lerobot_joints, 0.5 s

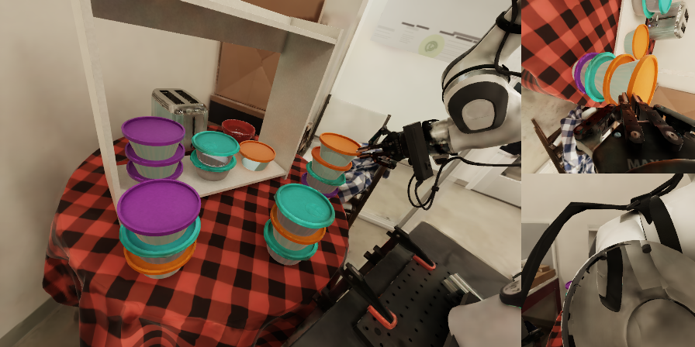R joints -5 14 -37 -148 111 135 -61, 416 -254 238, 74 12 -66, 65 12 75, 11. Camera 178 415 494, 57 -61 -56, -59 -77 24
{"j1.pos": -4.7, "j2.pos": 14.3, "j3.pos": -36.9, "j4.pos": -148.4, "j5.pos": 111.3, "j6.pos": 134.5, "j7.pos": -61.3, "grip.pos": 12}

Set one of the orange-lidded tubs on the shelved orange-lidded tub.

{"j1.pos": -4.9, "j2.pos": 9.9, "j3.pos": -37.2, "j4.pos": -149.5, "j5.pos": 108.8, "j6.pos": 135.6, "j7.pos": -59.2, "grip.pos": 0}
